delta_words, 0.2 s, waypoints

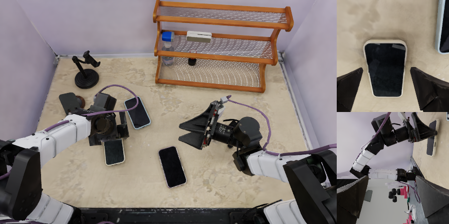R 33 611 261, -94 1 35, 0 100 -2, 92. L -237 773 304, -7 95 31, 97 0 23, 92. Camera 802, -2 88 48, 100 2 0

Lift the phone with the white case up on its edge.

R right 0 L left 3 down 16 near 4 tipaway 0
